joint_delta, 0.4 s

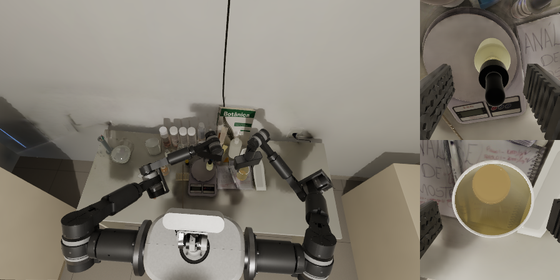R joints -42 72 45 -91 47 114 28, 488 -221 135, 0 0 -100, 32 -95 0, 80. L joints -135 -113 153 -62 -31 102 -57, 521 -15 135, 0 1 -100, -19 -98 -1, 53. Camera -87 -42 1415, 50 2 -86, 7 -100 1

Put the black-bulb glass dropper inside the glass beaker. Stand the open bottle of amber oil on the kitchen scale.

R513501509491511518507500 L484496489488489523495499
